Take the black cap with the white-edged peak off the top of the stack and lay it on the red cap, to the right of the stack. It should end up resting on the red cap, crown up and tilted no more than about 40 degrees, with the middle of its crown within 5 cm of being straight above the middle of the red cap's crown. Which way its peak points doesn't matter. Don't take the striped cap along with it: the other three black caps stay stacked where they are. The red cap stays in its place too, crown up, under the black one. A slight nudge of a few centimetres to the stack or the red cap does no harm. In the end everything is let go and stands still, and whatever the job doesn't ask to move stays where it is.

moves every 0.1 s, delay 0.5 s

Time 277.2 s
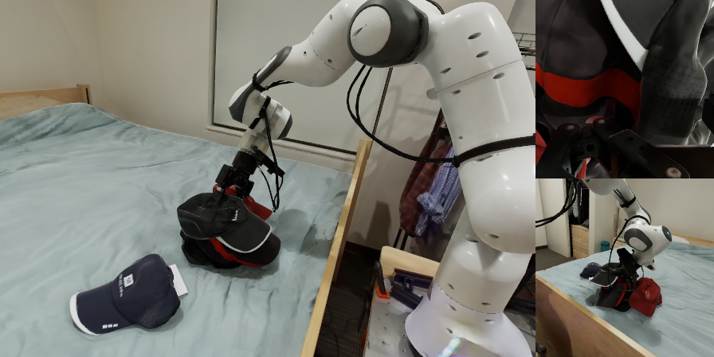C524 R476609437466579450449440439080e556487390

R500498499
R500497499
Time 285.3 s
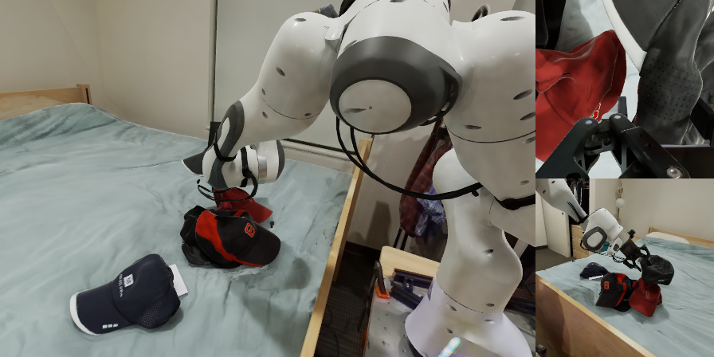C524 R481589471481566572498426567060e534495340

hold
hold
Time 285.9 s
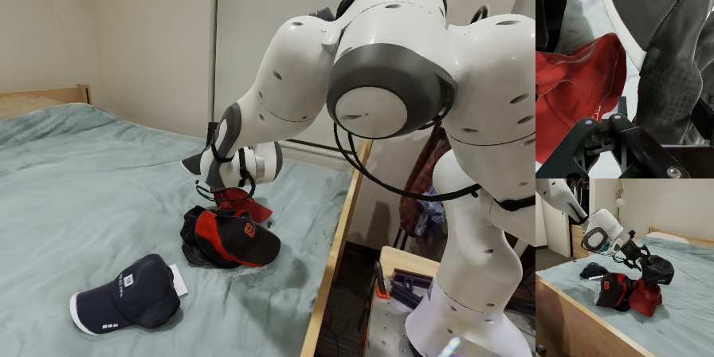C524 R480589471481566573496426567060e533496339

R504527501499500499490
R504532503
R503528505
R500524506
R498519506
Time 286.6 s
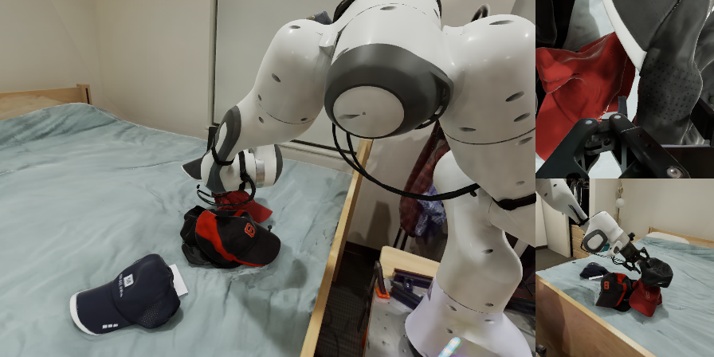C524 R482595470482568571495427569060e532497342

R496511505
R497511505
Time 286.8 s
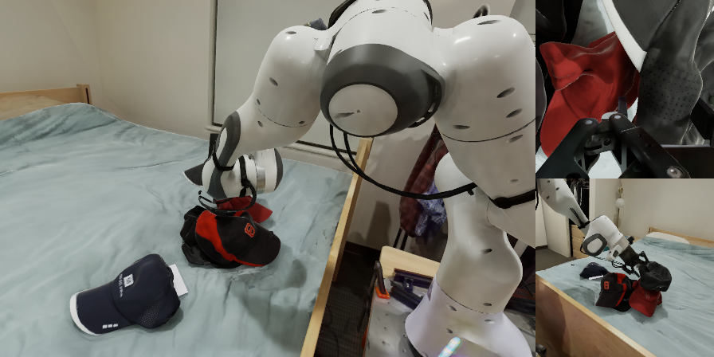C524 R483599470483569571495428569060e532497345

R497511505
R497512505
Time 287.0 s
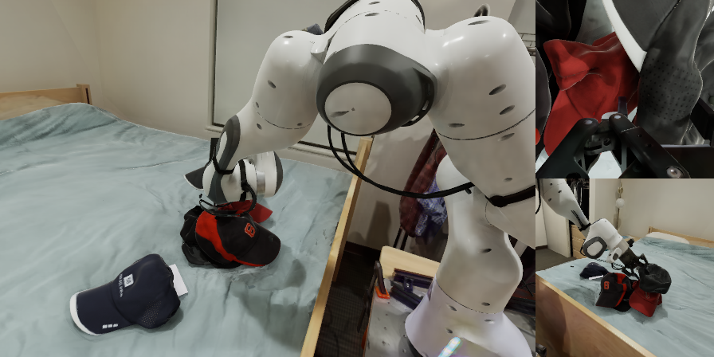C524 R483602470483569571495428569060e531498347

R497510505
R497507505
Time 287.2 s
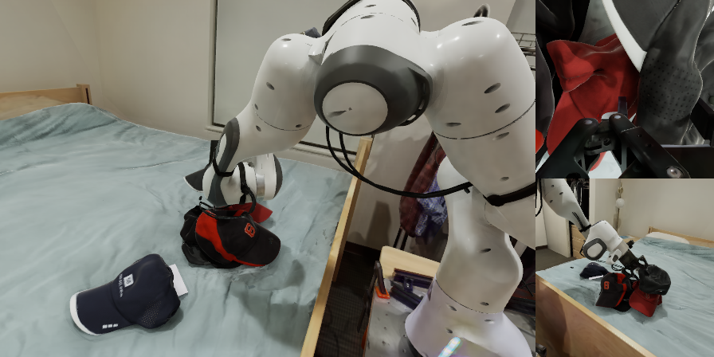C524 R483603470482569571496428569060e531499348

R496505505
R496503504
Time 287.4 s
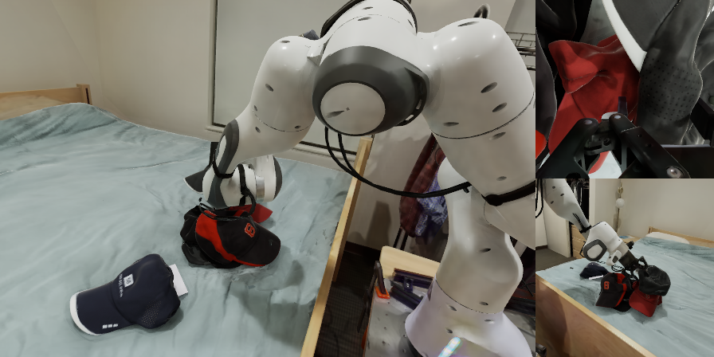C524 R483604470482568571496428569060e530499349

R496503504
R498503504
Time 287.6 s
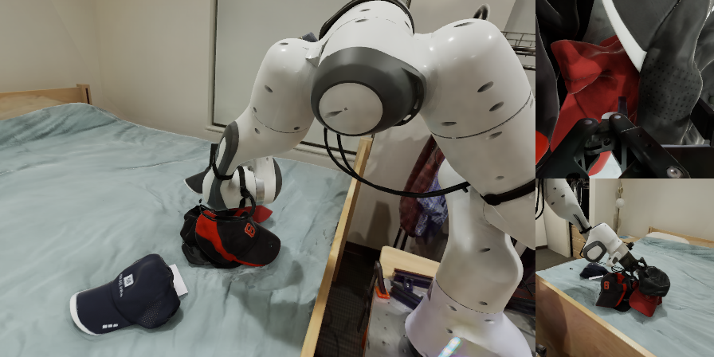C524 R483606470482568571496428569060e530500349

R499503503
R500502502
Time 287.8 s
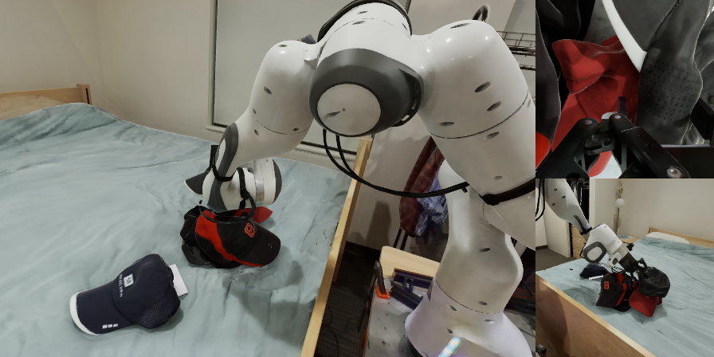C524 R483606471483568571496428569060e530500350

hold
hold
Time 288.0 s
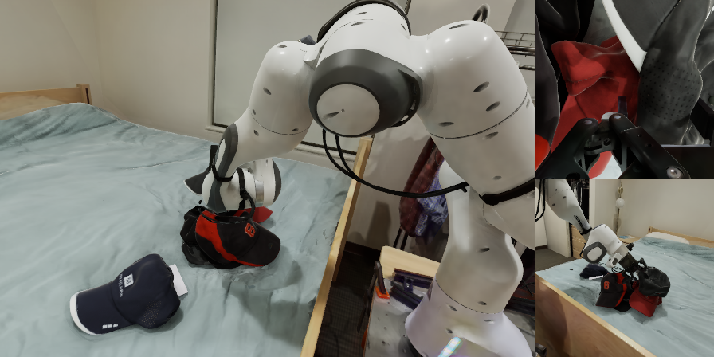C524 R482606471482568571496427568060e530500351

hold
hold
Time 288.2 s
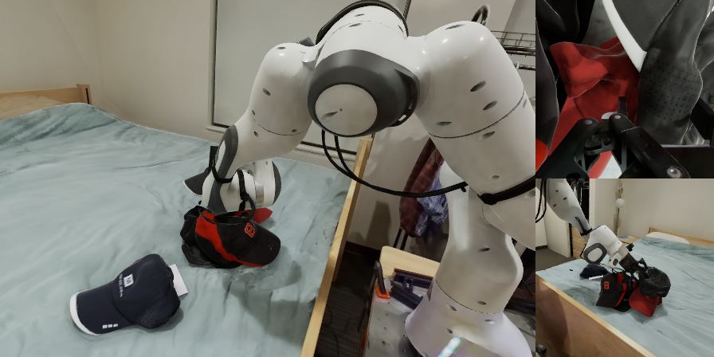C524 R482607472482567572495426567060e530501352

R501501499499501500520
R501501499499501500520
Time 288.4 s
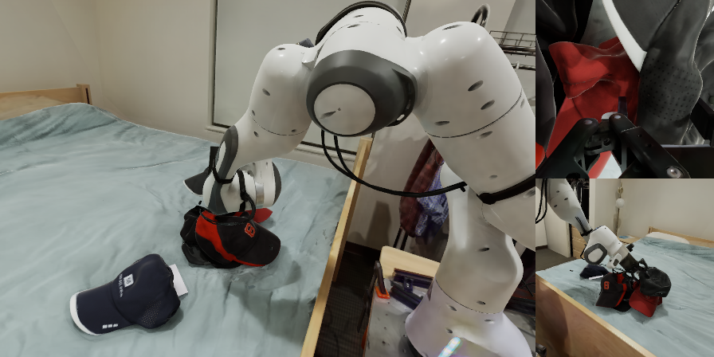C524 R482607472481567572495426567060e530501352

R501501499500500500520
R501500499500500500512
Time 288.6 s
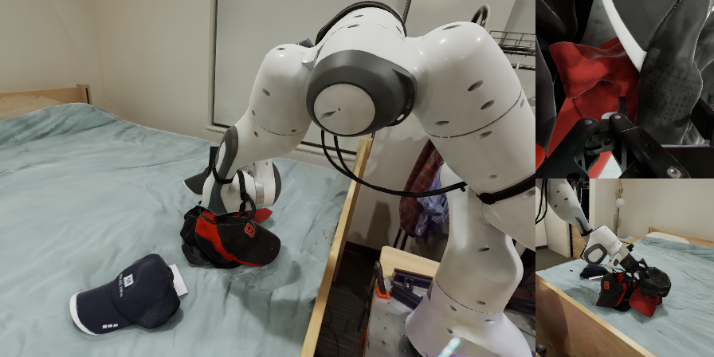C524 R482607472481567572495426567060e530501352

hold
hold
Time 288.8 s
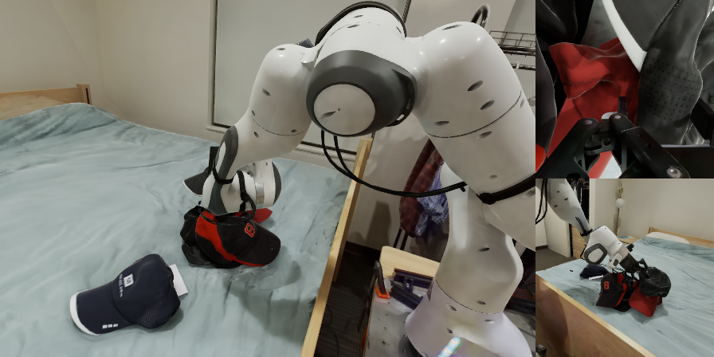C524 R482607472481567572496426567060e529501352

hold
hold
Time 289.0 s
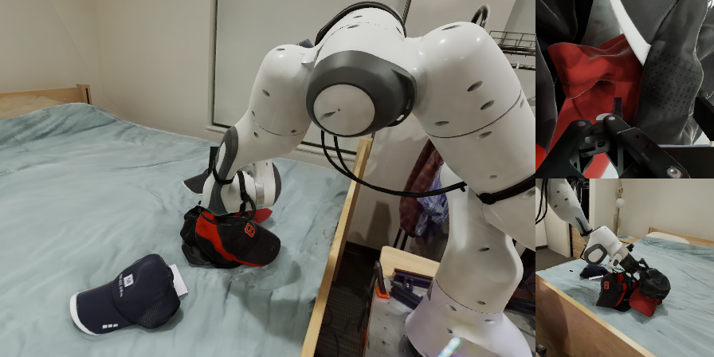C524 R482607472482567572496426567077e529501352

hold
hold
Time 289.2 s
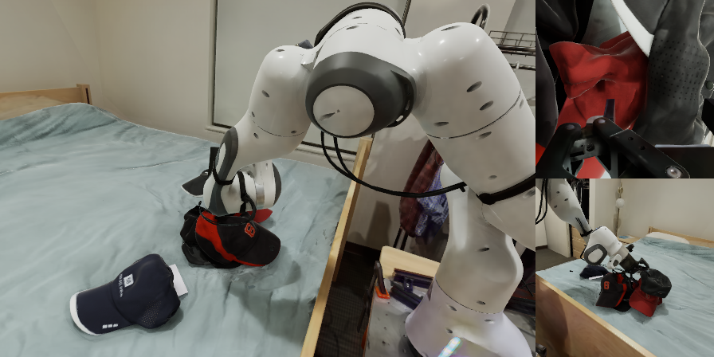C524 R482607472482567572496426567080e529501352

hold
hold
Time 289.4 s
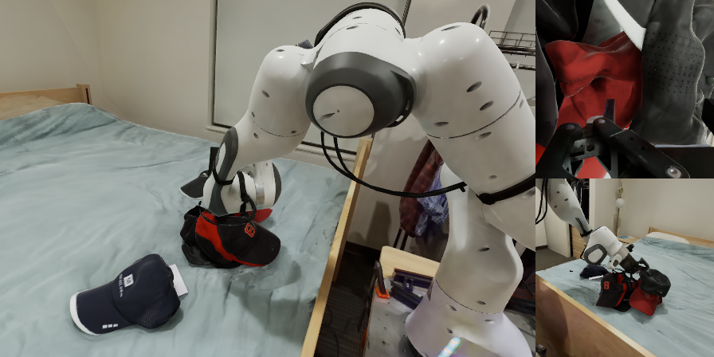C524 R482607472482567572496426567080e529501352

R501496496
R502493492
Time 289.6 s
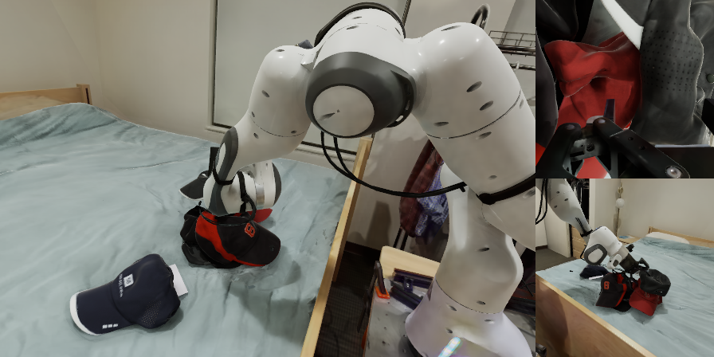C524 R482607472482567572496426567080e529501352

R503485486
R506479480
R509468474
R512462470
R513458469496501499500
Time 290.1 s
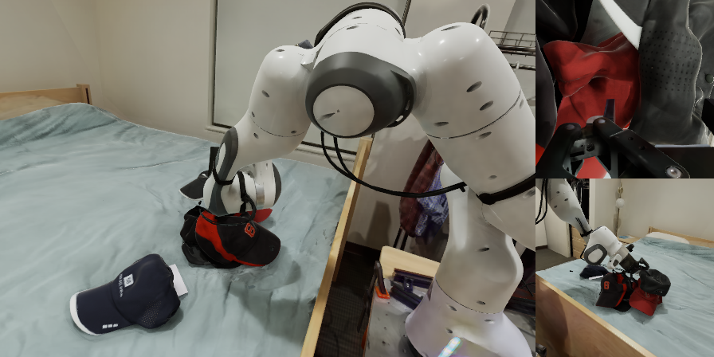C524 R482607472481566572496426567080e529501352

R512455469496501499500
R511458474496500499500
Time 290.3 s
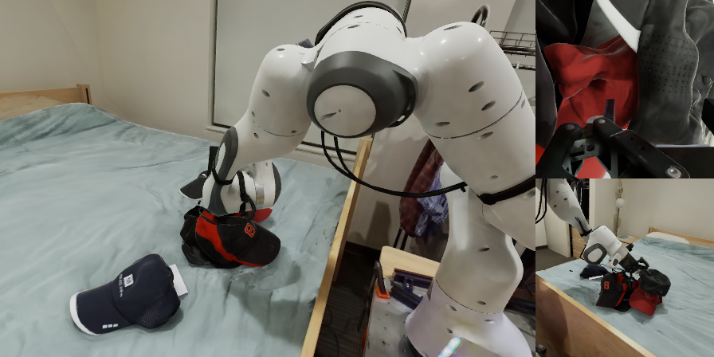C524 R481605471481566573496425566080e530500350

R510461478497500499500
R509475486
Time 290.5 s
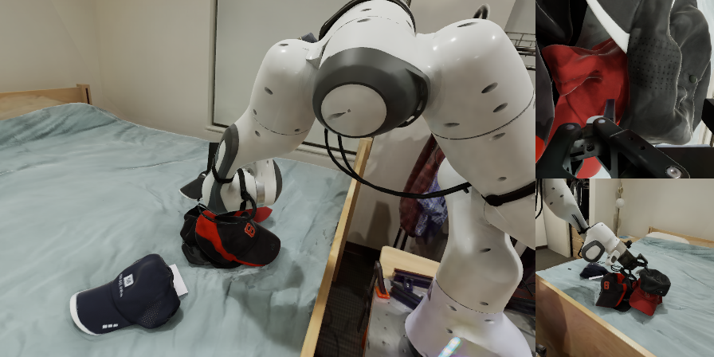C524 R482599468481564574496424565080e531498344

R507486492
R505494496
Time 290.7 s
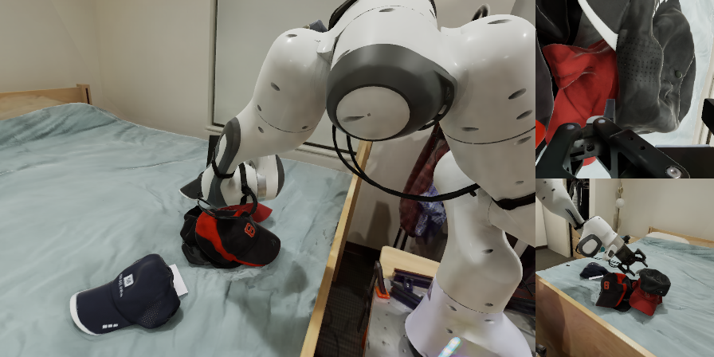C524 R483592464481565574496425566080e534496336

R503497498
R501497498
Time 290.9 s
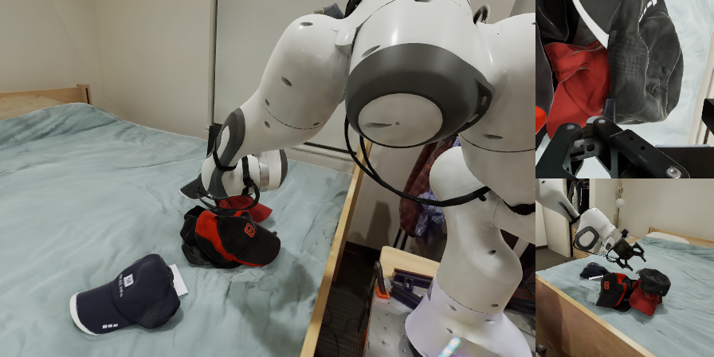C524 R483586461481566573495425566080e537495329

R500496498
R499496498
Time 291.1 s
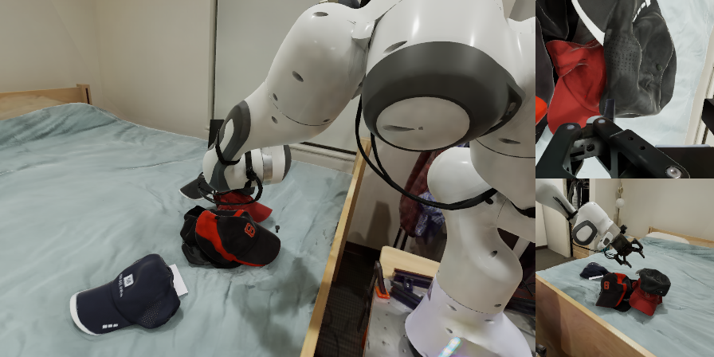C524 R484583459481566573495426567080e538494326

R499497498
R499498498
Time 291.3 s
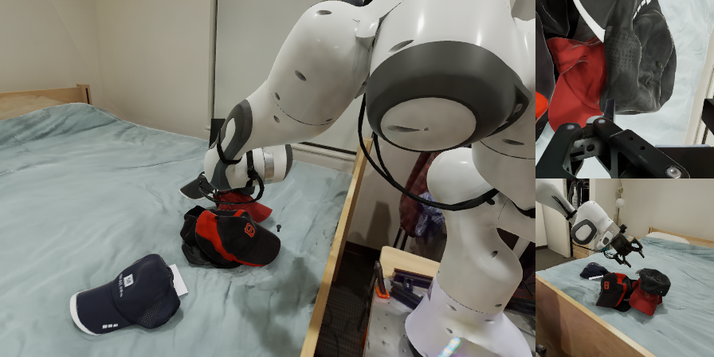C524 R485584459482566573495426567080e538494325

hold
hold
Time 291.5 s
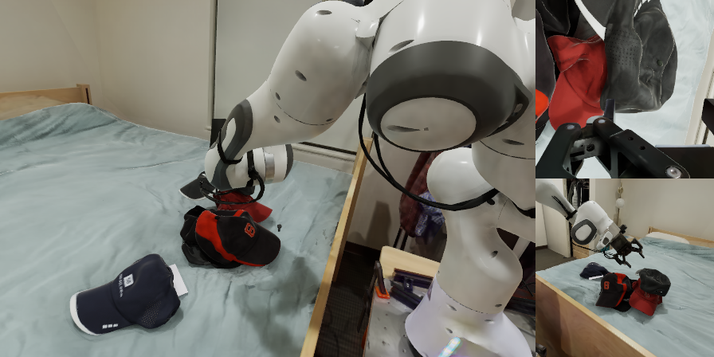C524 R486584459482567572495426567080e539493325

hold
hold
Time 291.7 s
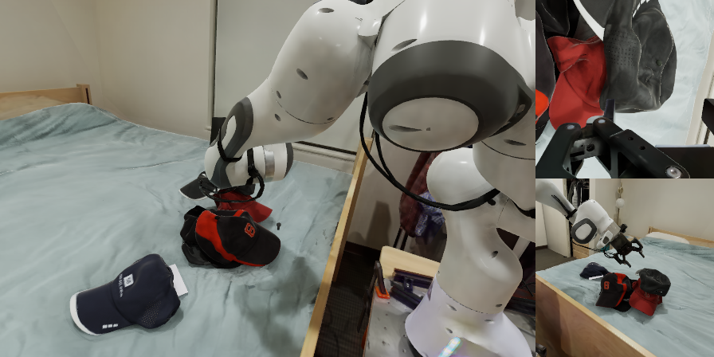C524 R485583459482567572496427568080e539493325

hold
hold
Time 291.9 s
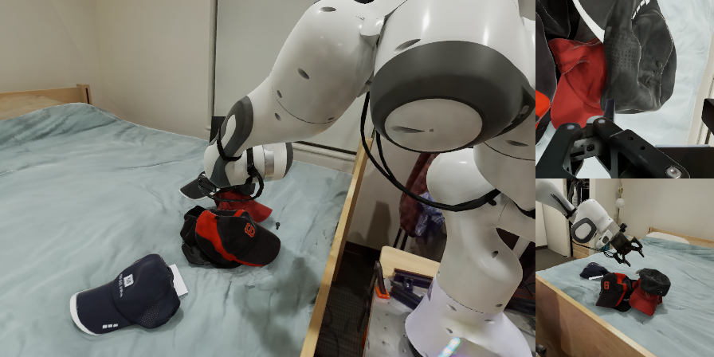C524 R485583459482567572496427568080e539493324

hold
hold
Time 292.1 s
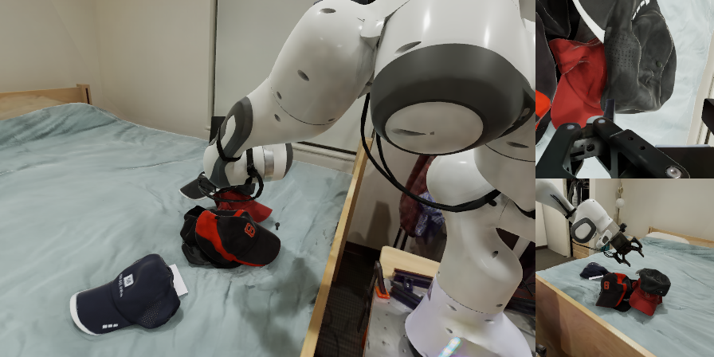C524 R485583459482567572496426568080e539494324

hold
hold
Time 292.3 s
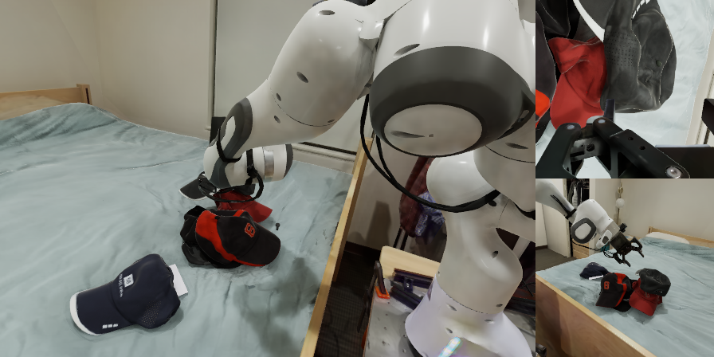C524 R485583459482567572496426567080e539494324

hold
hold
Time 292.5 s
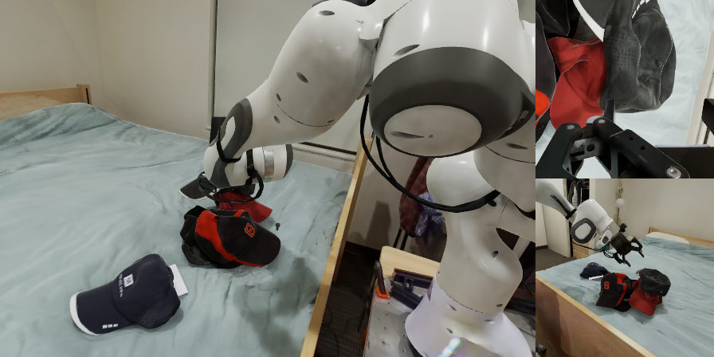C524 R485583459482567572496426567080e539494324

hold
hold
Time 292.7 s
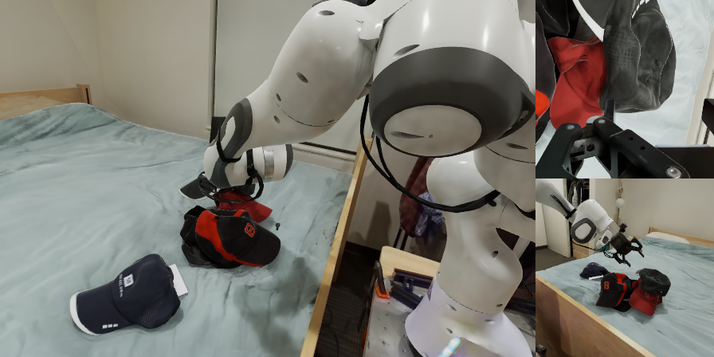C524 R485583459482567572496426567080e539494324

hold
hold
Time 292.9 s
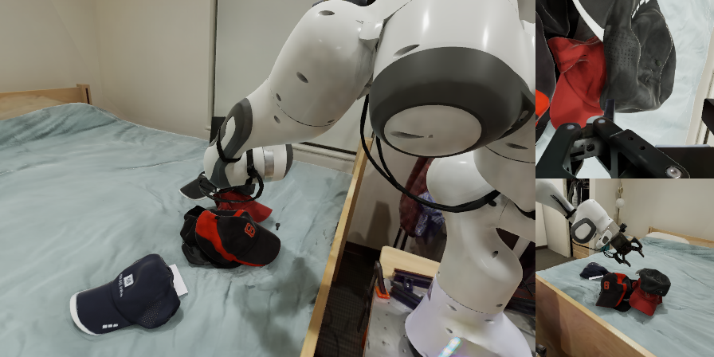C524 R485583459482567572496426567080e539494324

hold
hold
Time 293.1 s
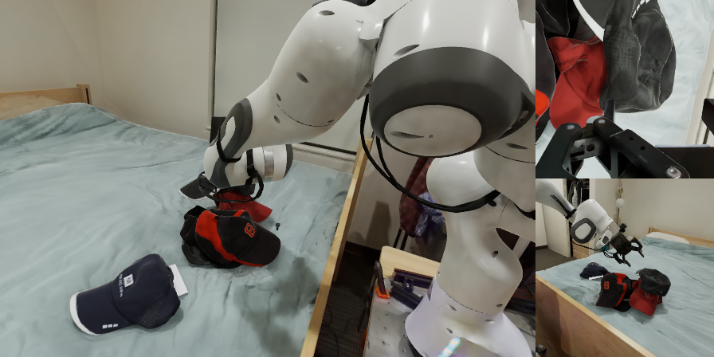C524 R485583459482567572495426567080e539494324

done
